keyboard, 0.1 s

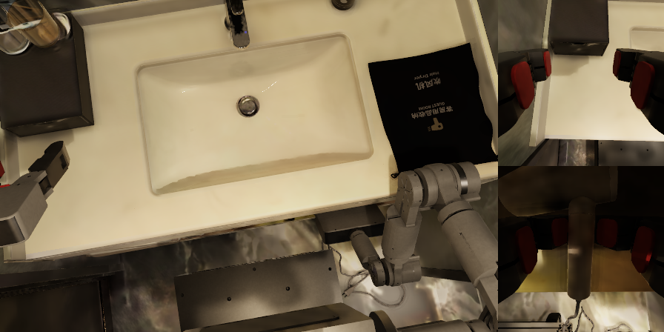R 259 1503 228, -10 78 61, 99 1 16, 8. L -429 885 179, -9 81 57, 99 0 16, 106. Camera 1536, 0 98 18, 100 0 0

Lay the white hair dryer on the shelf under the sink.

R> s1 x8
